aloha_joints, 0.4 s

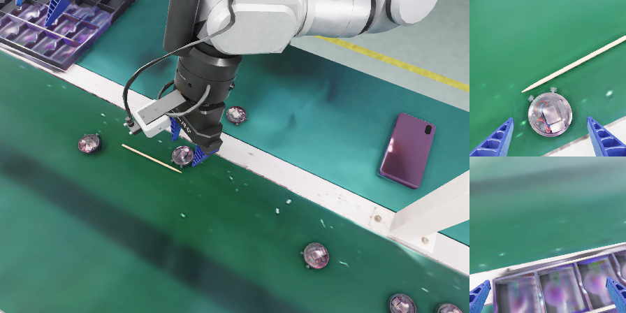R joints 2 -9 2 -121 -14 56 -94, 439 -218 99, 81 13 -57, 15 -99 -1, 103. L joints -12 26 -14 -110 17 82 70, 386 224 18, 42 -3 -91, -8 -100 0, 69. Camera 500 492 535, -31 -33 -89, -74 67 1
[-0.208, 0.446, -0.240, -1.917, 0.297, 1.434, 1.214, 0.67, 0.035, -0.164, 0.031, -2.105, -0.236, 0.970, -1.641, 1.00]

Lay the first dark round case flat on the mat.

[-0.221, 0.433, -0.243, -1.872, 0.283, 1.411, 1.211, 0.56, 0.035, -0.164, 0.031, -2.105, -0.236, 0.970, -1.641, 1.00]
